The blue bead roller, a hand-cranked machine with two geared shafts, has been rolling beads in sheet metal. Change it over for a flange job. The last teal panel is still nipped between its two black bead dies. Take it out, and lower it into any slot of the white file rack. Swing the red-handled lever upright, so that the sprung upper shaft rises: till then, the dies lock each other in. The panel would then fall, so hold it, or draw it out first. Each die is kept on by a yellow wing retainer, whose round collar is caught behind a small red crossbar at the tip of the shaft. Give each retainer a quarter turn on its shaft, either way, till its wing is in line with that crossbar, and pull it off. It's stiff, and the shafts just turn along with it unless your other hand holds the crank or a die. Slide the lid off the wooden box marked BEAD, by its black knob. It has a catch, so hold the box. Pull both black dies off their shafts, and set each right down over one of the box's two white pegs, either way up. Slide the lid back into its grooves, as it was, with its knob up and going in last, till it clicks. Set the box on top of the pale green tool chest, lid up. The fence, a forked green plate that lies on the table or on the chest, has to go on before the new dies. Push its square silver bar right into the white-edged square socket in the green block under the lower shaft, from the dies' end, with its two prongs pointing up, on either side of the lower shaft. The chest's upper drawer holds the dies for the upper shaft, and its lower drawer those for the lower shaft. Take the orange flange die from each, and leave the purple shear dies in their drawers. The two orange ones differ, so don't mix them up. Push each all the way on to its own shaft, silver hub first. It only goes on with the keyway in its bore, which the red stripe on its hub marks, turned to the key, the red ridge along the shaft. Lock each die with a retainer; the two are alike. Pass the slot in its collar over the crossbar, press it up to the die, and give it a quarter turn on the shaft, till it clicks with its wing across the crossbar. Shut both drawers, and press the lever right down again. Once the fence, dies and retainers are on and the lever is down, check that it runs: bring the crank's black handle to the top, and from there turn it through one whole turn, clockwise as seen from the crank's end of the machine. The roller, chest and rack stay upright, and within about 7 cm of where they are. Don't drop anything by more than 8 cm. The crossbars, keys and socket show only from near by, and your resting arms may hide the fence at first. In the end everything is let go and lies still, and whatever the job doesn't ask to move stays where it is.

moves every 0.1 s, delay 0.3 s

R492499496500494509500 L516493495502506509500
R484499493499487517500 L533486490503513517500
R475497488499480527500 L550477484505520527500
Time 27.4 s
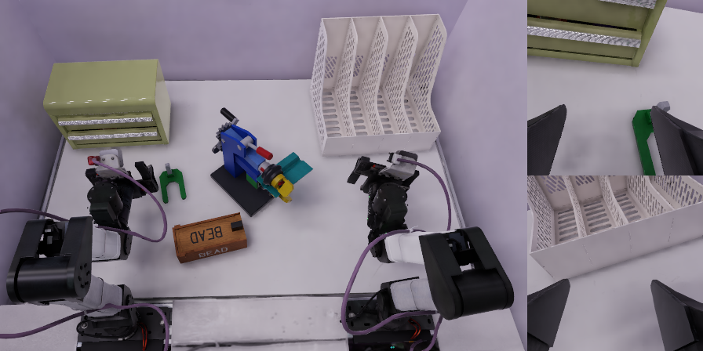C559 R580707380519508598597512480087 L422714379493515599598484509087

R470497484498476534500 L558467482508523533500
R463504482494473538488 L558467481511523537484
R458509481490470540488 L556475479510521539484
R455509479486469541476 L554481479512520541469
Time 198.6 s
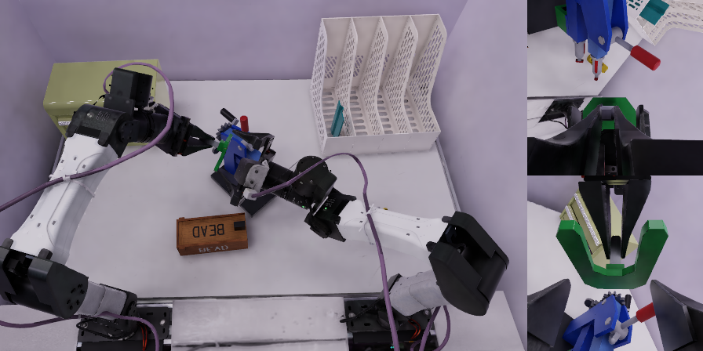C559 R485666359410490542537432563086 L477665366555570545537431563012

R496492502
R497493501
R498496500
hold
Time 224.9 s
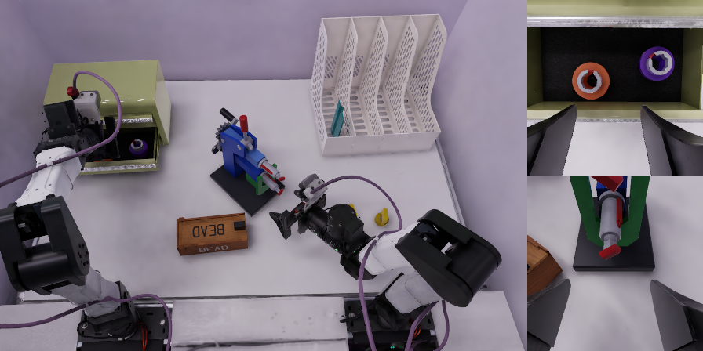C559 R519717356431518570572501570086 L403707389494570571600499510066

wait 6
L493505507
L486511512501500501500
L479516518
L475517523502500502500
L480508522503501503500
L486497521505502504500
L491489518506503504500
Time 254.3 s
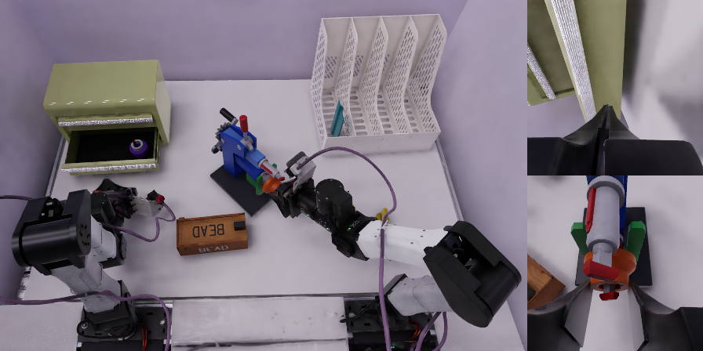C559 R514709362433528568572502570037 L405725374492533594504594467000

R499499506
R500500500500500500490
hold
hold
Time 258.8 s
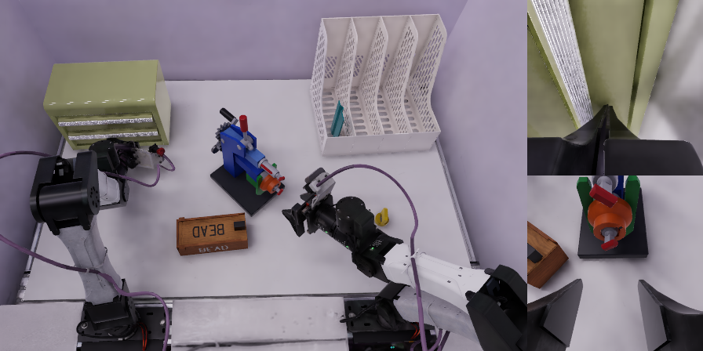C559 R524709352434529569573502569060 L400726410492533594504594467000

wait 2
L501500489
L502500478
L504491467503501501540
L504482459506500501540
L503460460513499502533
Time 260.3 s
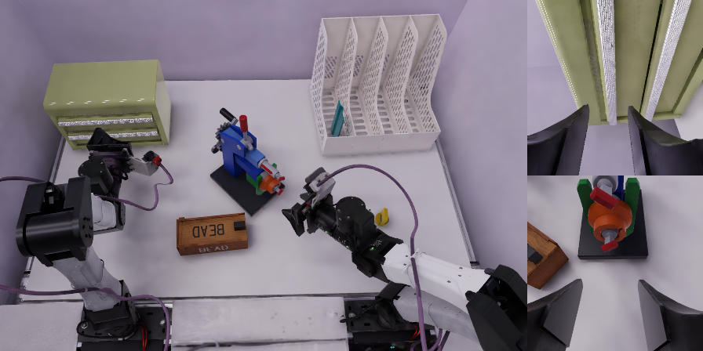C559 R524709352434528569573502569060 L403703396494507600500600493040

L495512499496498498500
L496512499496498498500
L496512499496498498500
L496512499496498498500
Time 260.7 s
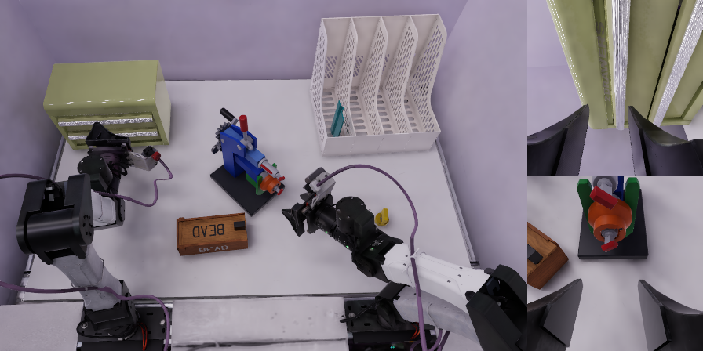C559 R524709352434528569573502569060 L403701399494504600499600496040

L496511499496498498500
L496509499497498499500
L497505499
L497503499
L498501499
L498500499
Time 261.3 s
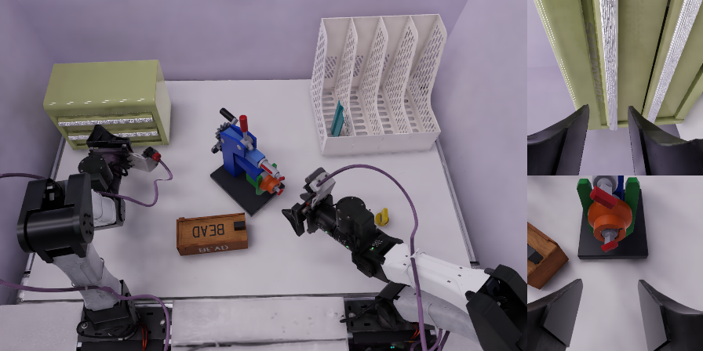C559 R524709352434528569573502569060 L403703399494507600501600493040

hold
hold
hold
hold
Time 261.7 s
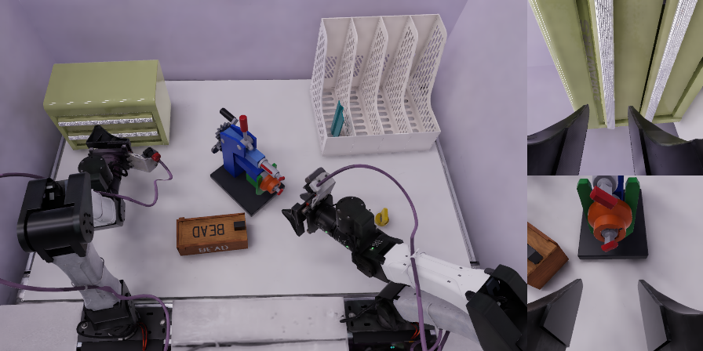C559 R524709352434528569573502569060 L402704399493508599501600492040

L500500506500499500500
L499500512
L499500517500498499500
L501499518
L503500512
L504501507
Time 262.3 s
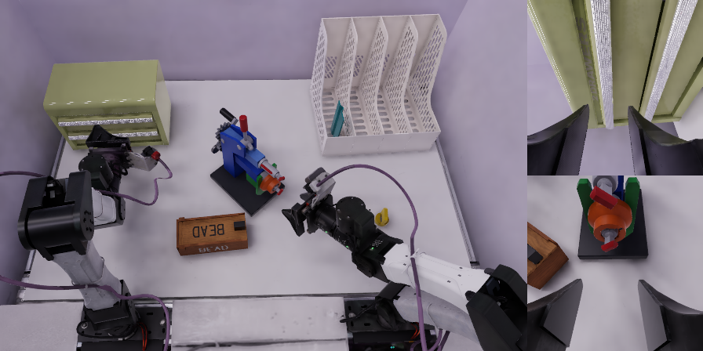C559 R524709352434528569573502569060 L401704400491508599501600492040

L506501503
L506500503
L506499503
L506499503
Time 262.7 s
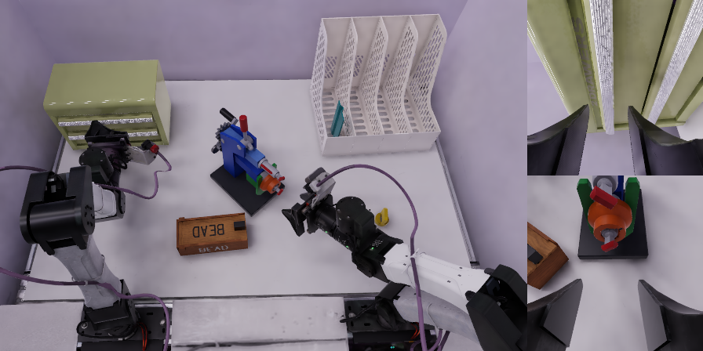C559 R524709352434528569573502569060 L400705403489508599502600492040

L506498503
L504499502
hold
hold
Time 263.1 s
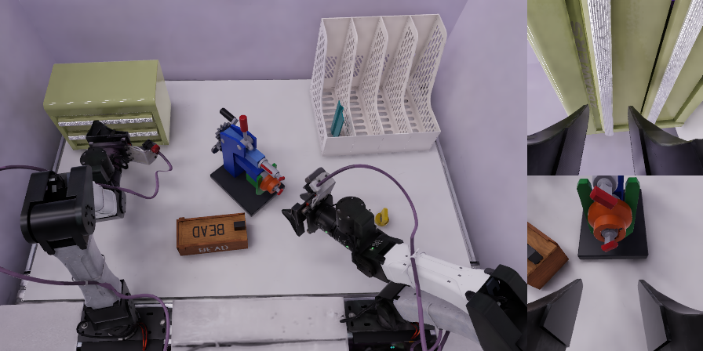C559 R524709352434528569573502569060 L400705404489508599502600492040

hold
L499500504
L498499508
L498500512
L498501512
L499502508
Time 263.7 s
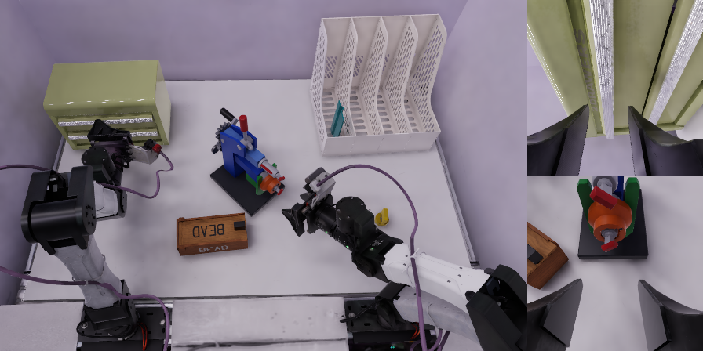C559 R524709352434528569573502569060 L401704404490508599502600492040

L500503504
L500502501
L501502500
hold
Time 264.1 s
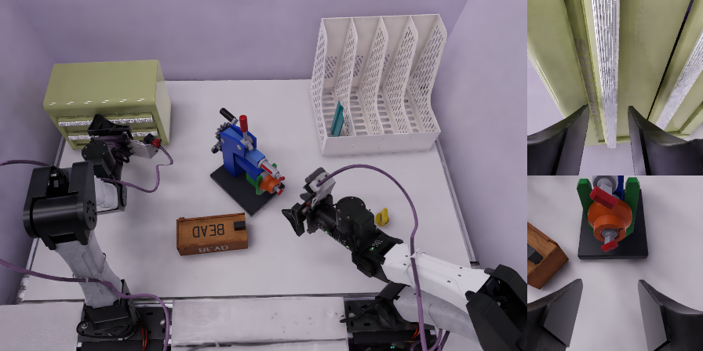C559 R524709352434528569573502569060 L401704408490507599502600493040

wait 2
L500501500500500500483
L500501500500500500483
L500500500500500500488
hold
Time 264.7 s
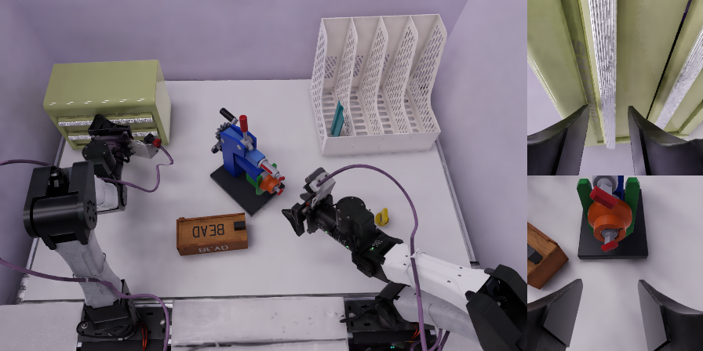C559 R524709352434528569573502569060 L401704408490508599502600492038

hold
hold
L500499500500500500485
L500499500500500500485
L500499500500500500489
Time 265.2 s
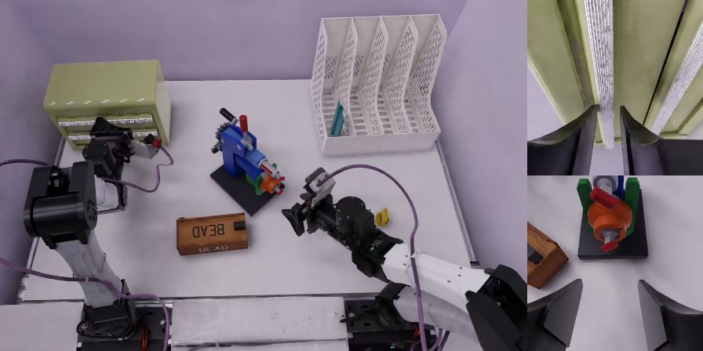C559 R524709352434528569573502569060 L401705408490508599502600492024

L500501500500500500493
L500501500500500500493
L500501500500500500493
L500501499500500500485
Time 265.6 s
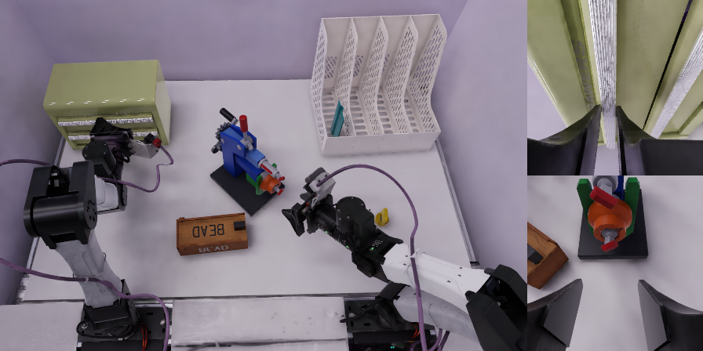C559 R524709352434528569573502569060 L401704408490508599502600493016

L500501498
L501501493
L501501488
L502501478
L503501469
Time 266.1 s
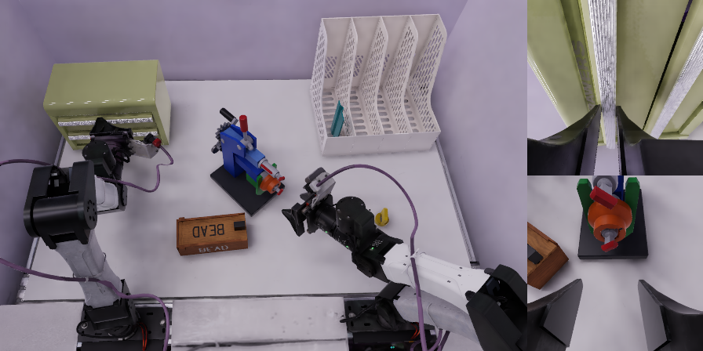C559 R524709352434528569573502569060 L401704408490508599502600493016

L504501461
L505501459
L506501459
L507501459
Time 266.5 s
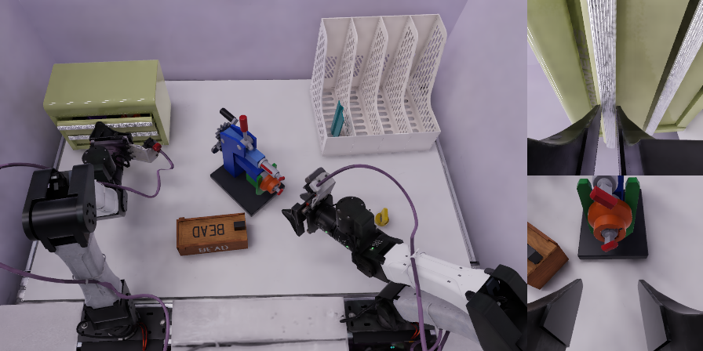C559 R524709352434528569573502569060 L401704403489507599502600493016

L507500463
L507500466
L506500473
L506500478
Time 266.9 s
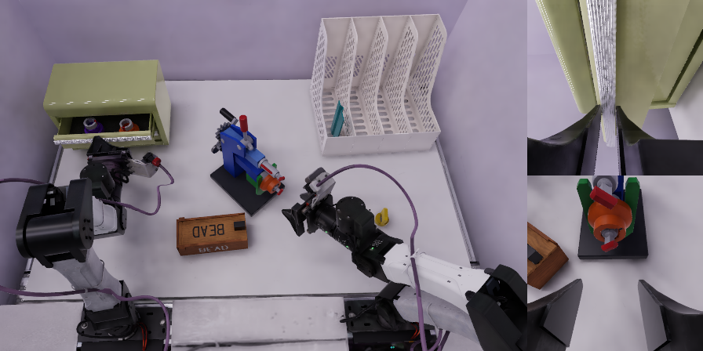C559 R524709352434528569573502569060 L402704392488508599502600493015

L505499485
L505499489
L505499492500503500490
L505499493500503500490
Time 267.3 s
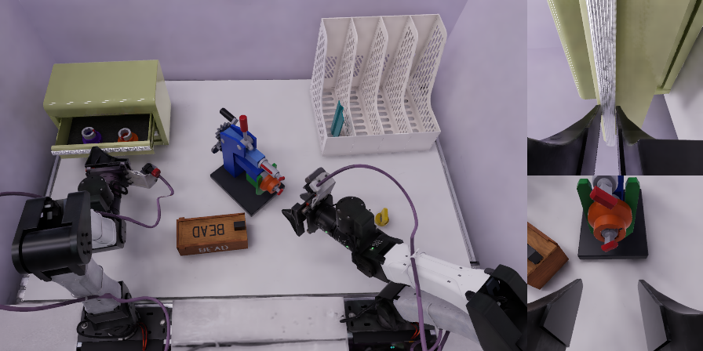C559 R524709352434528569573502569060 L403704385487508599502600492015

L505499494500503500490
L505499494500503500490
L504499496500503500490
L504499498500503500490
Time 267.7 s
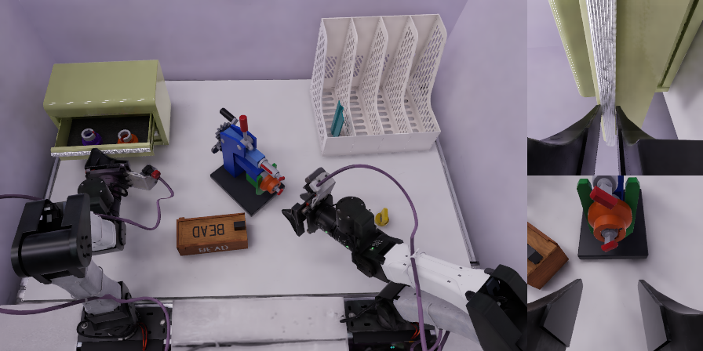C559 R524709352434528569573502569060 L403704384487508599502600492015

L504499500501503500490
L504499501
L504499501
L503499501
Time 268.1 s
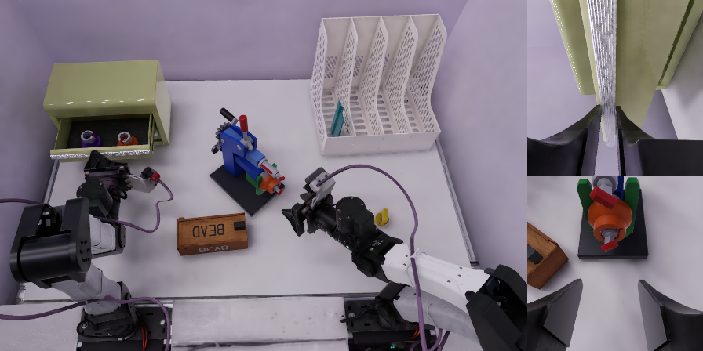C559 R524709352434528569573502569060 L403704382487509599502600492015

L503499501
L502499501
L501499501
L501499501
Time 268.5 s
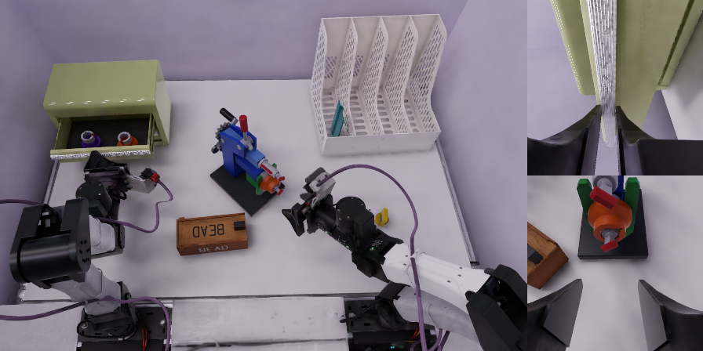C559 R524709352434528569573502569060 L403705382488508599502600492015

hold
hold
hold
hold
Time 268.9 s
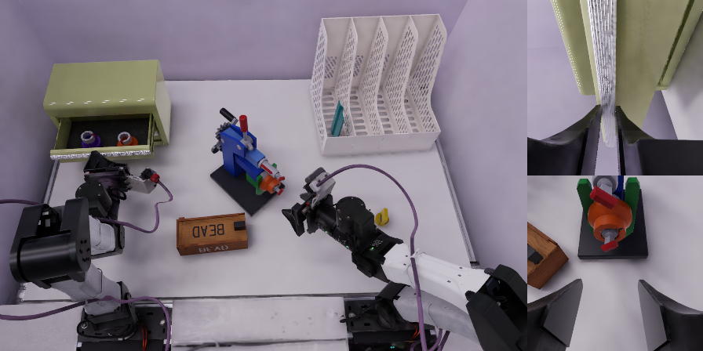C559 R524709352434528569573502569060 L403705382488508599502600492015

hold
hold
hold
hold
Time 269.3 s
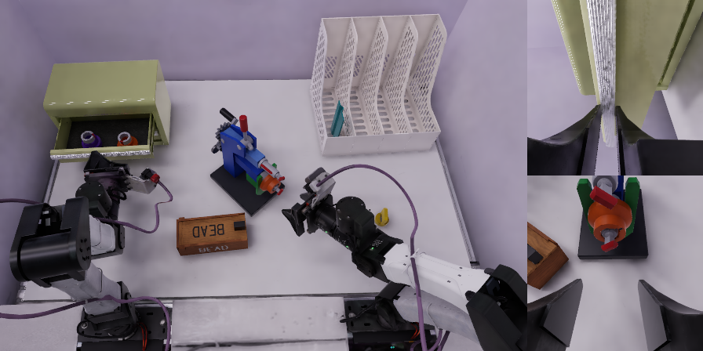C559 R524709352434528569573502569060 L403705382488508599502600492015

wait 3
L501499501500500501523
L501499501500500501523
L501499501500500501521
L493501499499496500500
L489503498498494500500
L489503498498494500500
L491503498498495500500
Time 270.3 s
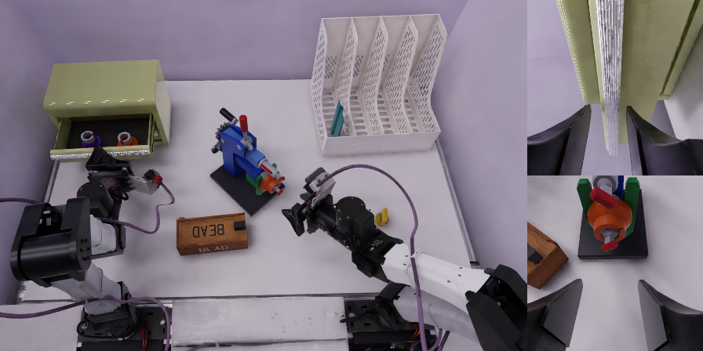C559 R524709352434528569573502569060 L406704383494506600502600494036

L493503494498496500500
L495502490499497500500
L498500480499498499505
L499498471498498497505
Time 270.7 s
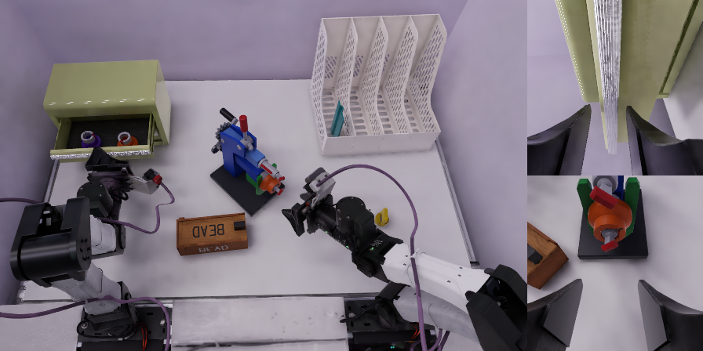C559 R524709352434528569573502569060 L405704383492507599502600493036

L496495472494496488518
L492493480490494479515
L489497490484493467521
L486504497478492459512
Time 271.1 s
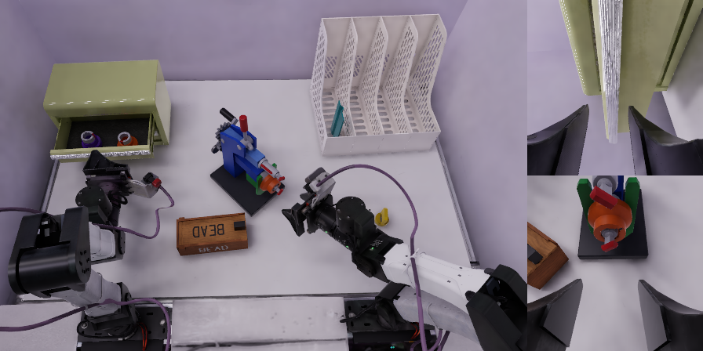C559 R524709352434528569573502569060 L405702378491507599503600493043

L488512501473489454508
L494520499471488452500
L503521497471485451500
L505517494472480452500
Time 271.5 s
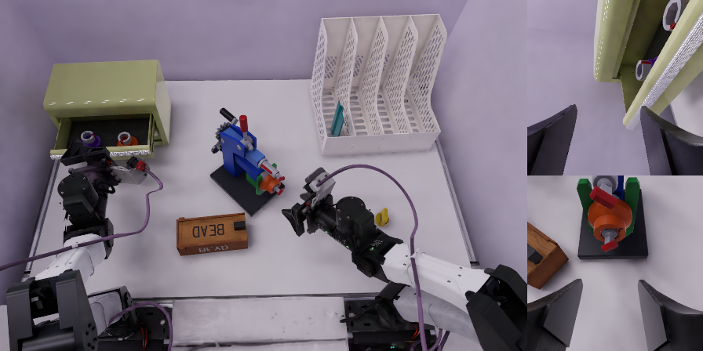C559 R524709352434528569573502569060 L401689377486511598526596493066

L507512494473477453500
L508509493473475454500
L509507491474474455500
L509504490474473455500
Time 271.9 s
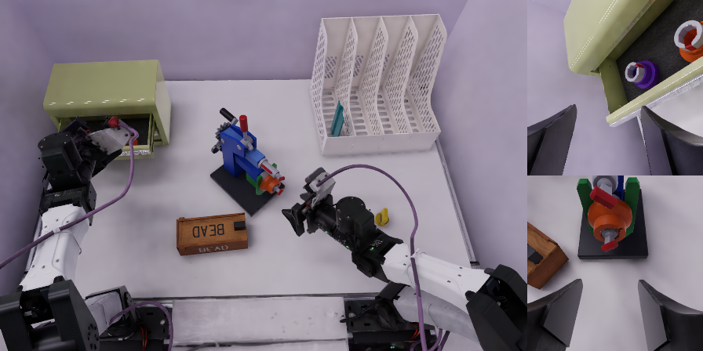C559 R524709352434528569573502569060 L399684380484536592564575482066

L510504489475473456500
L512503488475473457500
L512518492477477463500
L511532496479480468500
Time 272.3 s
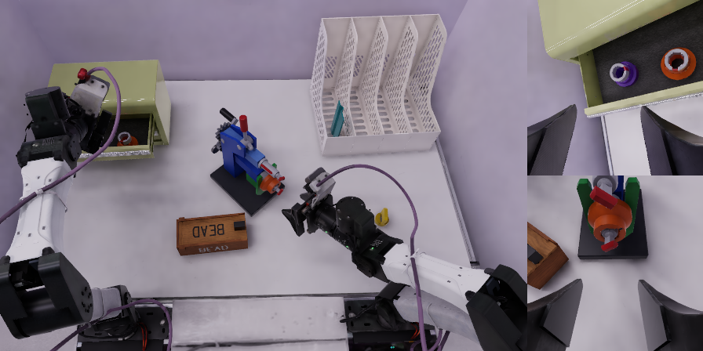C559 R524709352434528569573502569060 L400678384483558580591541489066

L511550502483487476500
L509557508487491483500
L507539507493495489500
L506524504497497493500
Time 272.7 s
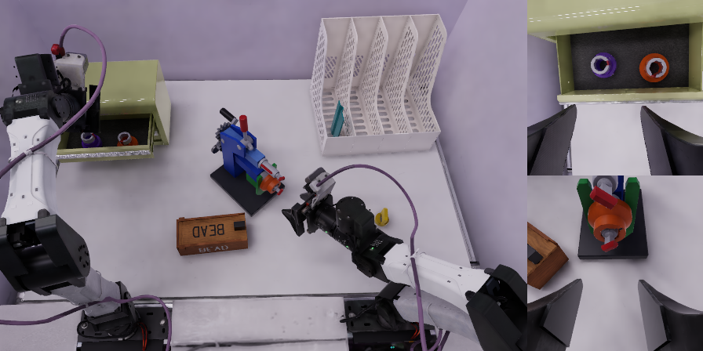C559 R524709352434528569573502569060 L401679387488575565599511506066

L505511502499499495500
L505507501500500496500
L505507500499501496500
L505508500499501496500
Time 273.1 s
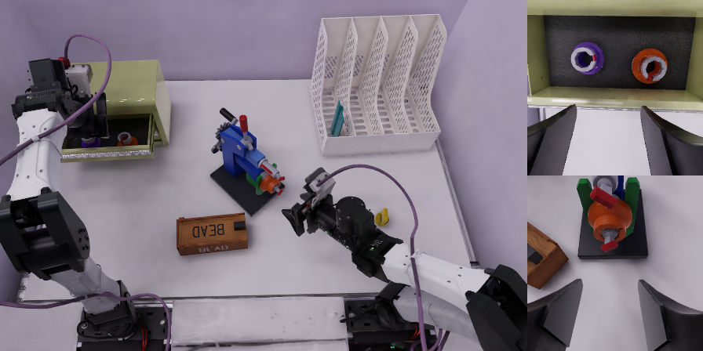C559 R524709352434528569573502569060 L402690388491581558599503512066

L504507499499501497500
L502507499
L501505499
L500502500
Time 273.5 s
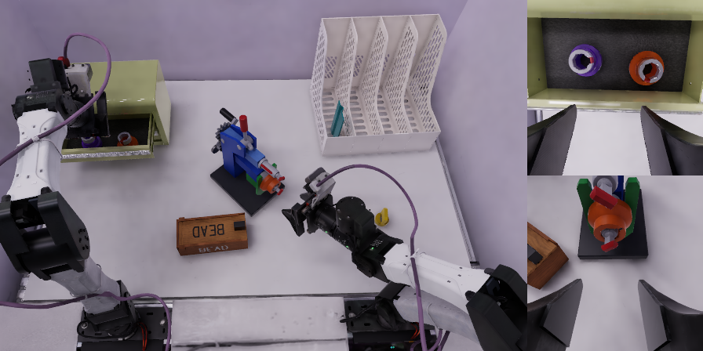C559 R524709352434528569573502569060 L403690389492581558599501512066

hold
hold
hold
hold
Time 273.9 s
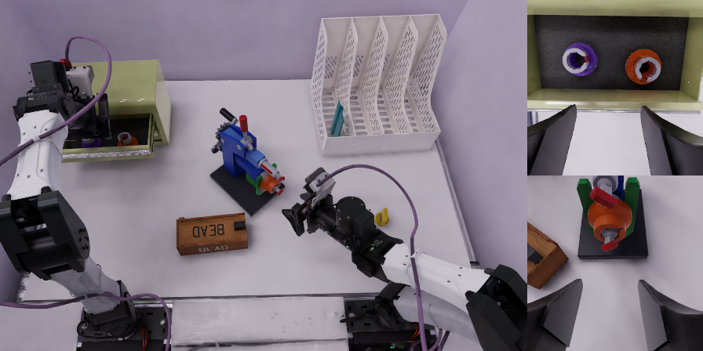C559 R524709352434528569573502569060 L403691388494581558599500511066

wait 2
L506505507
L514509514502499500500
L522514522
L527515527503499501500
L523511526504499502500
L516507521504498502500
L507502513504497503500
L502498508503498503500
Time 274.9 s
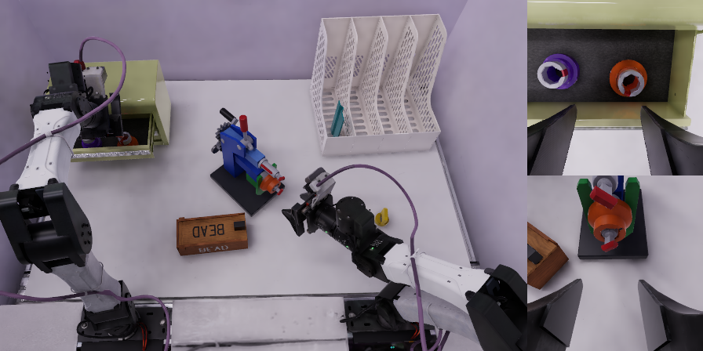C559 R524709352434528569573502569060 L410696394496581558599497510066

L499497505502498503500
L499497503501499502500
L500497502
L500497502
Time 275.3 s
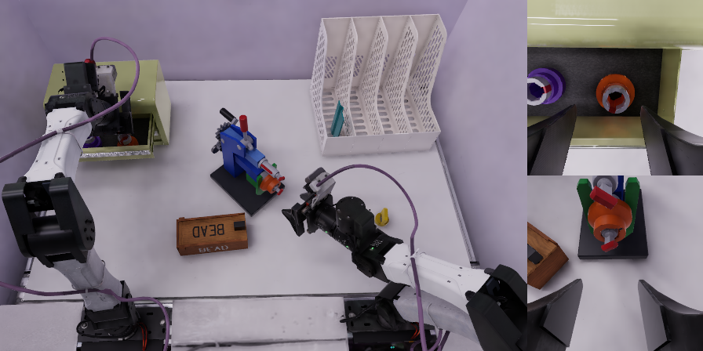C559 R524709352434528569573502569060 L413698397495580560599498511066

L500497502
L500497502
L500497502
L500497502
